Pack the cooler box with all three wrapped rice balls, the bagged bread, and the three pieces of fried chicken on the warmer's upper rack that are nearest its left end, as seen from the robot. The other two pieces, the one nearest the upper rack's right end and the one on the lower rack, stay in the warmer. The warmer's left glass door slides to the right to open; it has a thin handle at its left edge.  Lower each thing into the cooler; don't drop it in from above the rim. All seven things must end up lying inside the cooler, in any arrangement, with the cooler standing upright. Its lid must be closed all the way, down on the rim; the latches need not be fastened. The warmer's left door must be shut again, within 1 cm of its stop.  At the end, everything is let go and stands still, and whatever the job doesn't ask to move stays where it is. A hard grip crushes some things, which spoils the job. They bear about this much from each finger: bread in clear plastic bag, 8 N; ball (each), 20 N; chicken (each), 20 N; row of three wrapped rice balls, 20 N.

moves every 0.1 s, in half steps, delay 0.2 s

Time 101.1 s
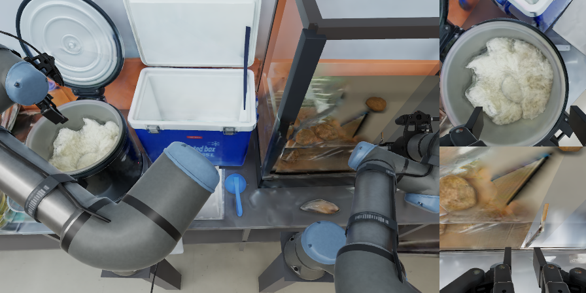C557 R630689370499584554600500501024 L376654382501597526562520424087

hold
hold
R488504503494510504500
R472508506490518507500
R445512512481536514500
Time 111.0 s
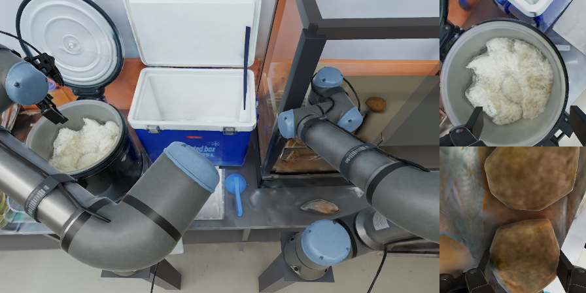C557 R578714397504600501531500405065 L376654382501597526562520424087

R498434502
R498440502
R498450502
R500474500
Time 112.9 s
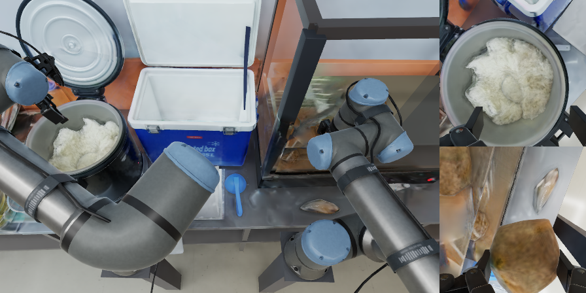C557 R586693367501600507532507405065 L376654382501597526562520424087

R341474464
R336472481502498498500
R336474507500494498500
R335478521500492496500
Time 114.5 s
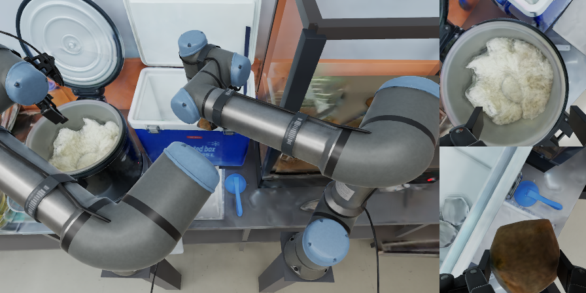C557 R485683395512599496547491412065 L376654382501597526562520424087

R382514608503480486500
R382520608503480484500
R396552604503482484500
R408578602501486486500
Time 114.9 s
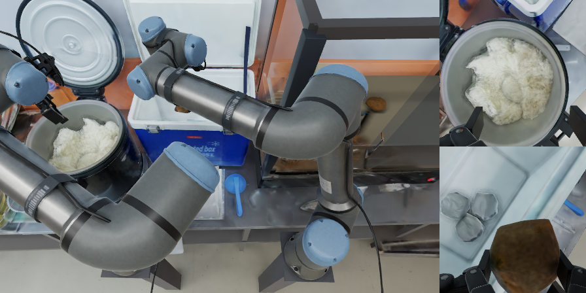C557 R466684413520598499554488416065 L376654382501597526562520424087

R444622581499488488500
R467642565499488490500
R495662541501484490500
R504664528503478488500
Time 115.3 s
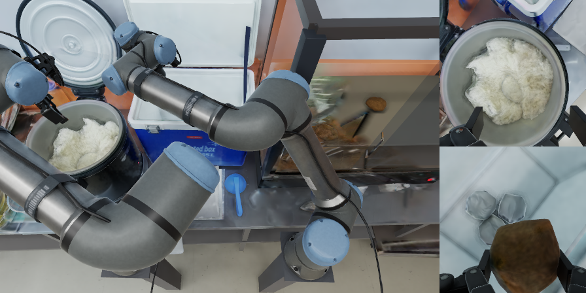C557 R449699432529596503561484423065 L376654382501597526562520424087

R515668515501478488500
R513666507499482490500
R512662503490512497500
R510654501482536499500
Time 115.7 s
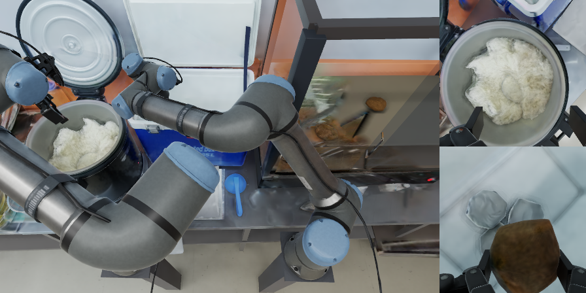C557 R449728437534594508569480430065 L376654382501597526562520424087

R506630504478558504500
R504612504478558506500
R502584504486538505500
R502568502492516503500
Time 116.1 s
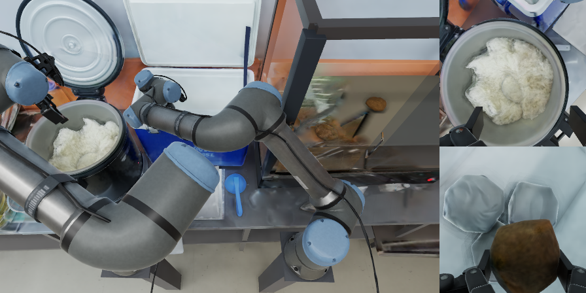C557 R450753437533594491553473419065 L376654382501597526562520424087

R502538500
R504520500
R504508500
R504506500
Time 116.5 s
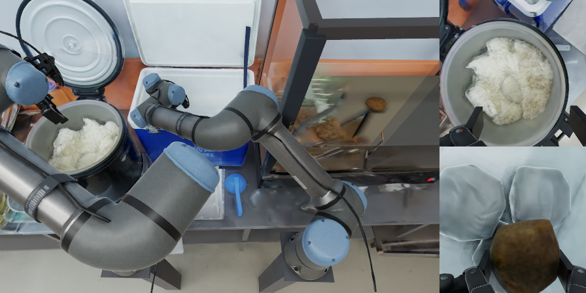C557 R450763437530594483544470415065 L376654382501597526562520424087

R502506500
R502504500
hold
hold
hold
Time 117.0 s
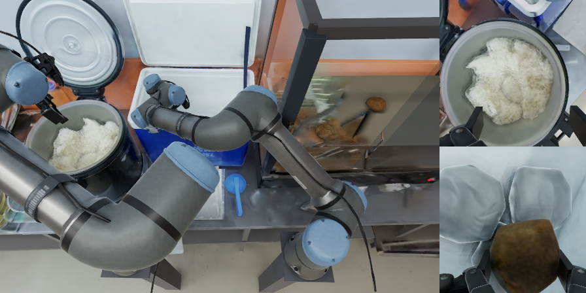C557 R451764437530594482544470415065 L376654382501597526562520424087

R500500500500500500514
R500498500500500500514
R500498500500500500514
hold
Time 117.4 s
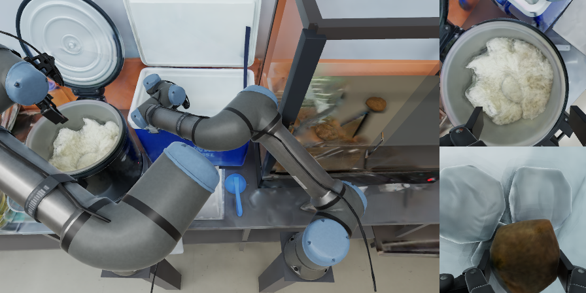C557 R451764437530594482544470415071 L376654382501597526562520424087

R498472502502496498500
R496448504502494498500
R496404506510460495500
R494378506518432495500
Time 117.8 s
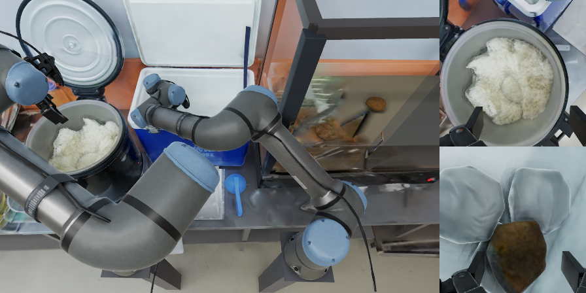C557 R451763437531594482544470415079 L376654382501597526562520424087

R500348496518412499500
R503338490510416505500
R504332480499442512500
R504334476491466517500
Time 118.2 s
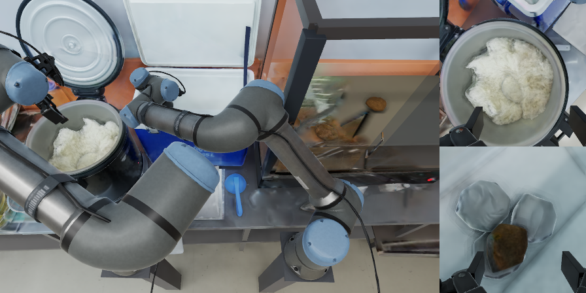C557 R451740438536593504573475437079 L376654382501597526562520424087

R498346476481488516500
R499358482475494514500
R493384489475498510500
R495402490475498508500
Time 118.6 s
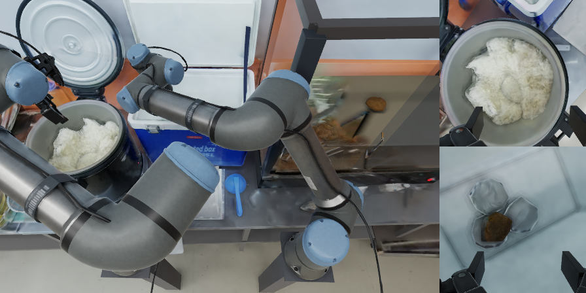C557 R451712434526596505587479456079 L376654382501597526562520424087

R496432494484492505500
R498448496492488505500
R500474496498492502500
R498482498
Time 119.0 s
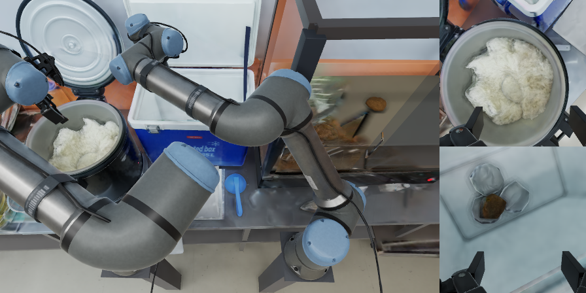C557 R450695432521597492590477462079 L376654382501597526562520424087

R498494498
hold
hold
hold
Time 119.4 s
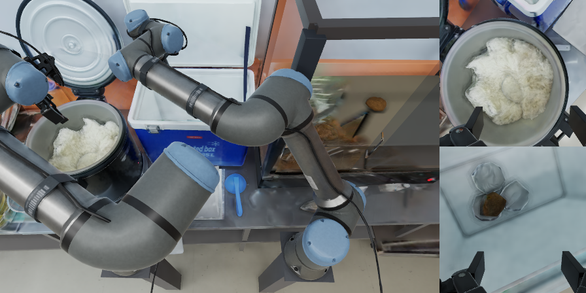C557 R450693432521598492591478464079 L376654382501597526562520424087

R511500487500494500500
R522498476500488502500
R546492448502472502500
R559484431504464504500
R585482405502452506461
R600480396499448508461
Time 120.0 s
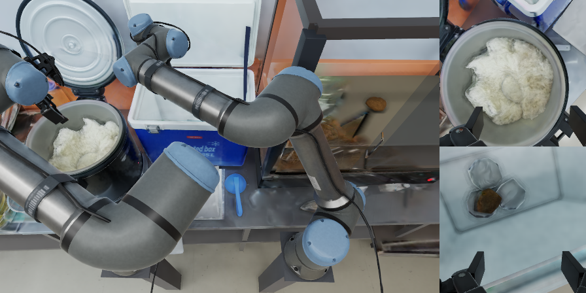C557 R454693429521598494593478470079 L376654382501597526562520424087

R616480389495444510462
R616480391495446512478
R616480389495444512493
R616480387497442512500
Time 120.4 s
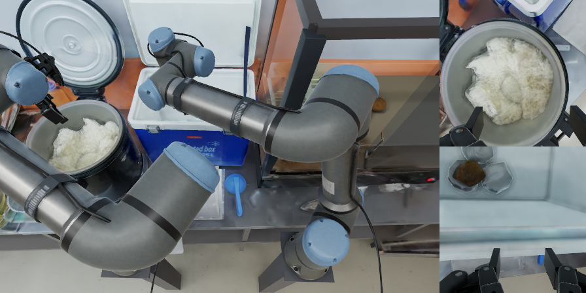C557 R473690408517599499598483505044 L376654382501597526562520424087

R615480385497442512500
R615482385497442512500
R615482385497444512500
R615484385499442512500
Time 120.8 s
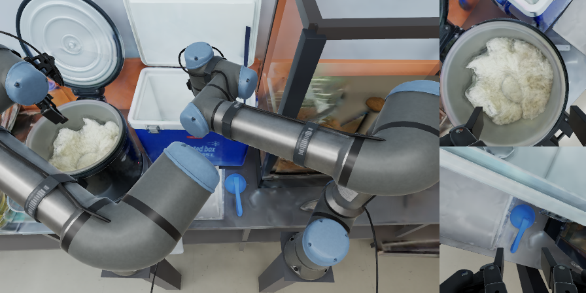C557 R494687388509600501591491540041 L376654382501597526562520424087

R622486388499442510500
R626490390499440510500
R635496407501436508500
R642502419500434506500
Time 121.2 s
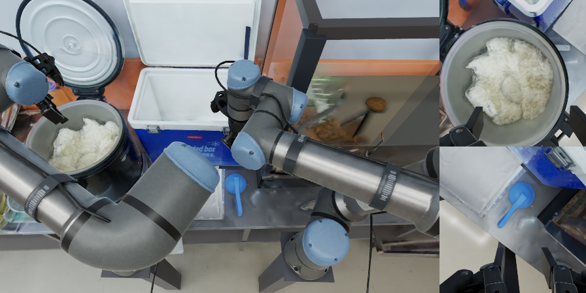C557 R513685370503600502575497566041 L376654382501597526562520424087

R652510444502430504500
R657516458500428502500
R663522481502424502500
R664524491502424502500
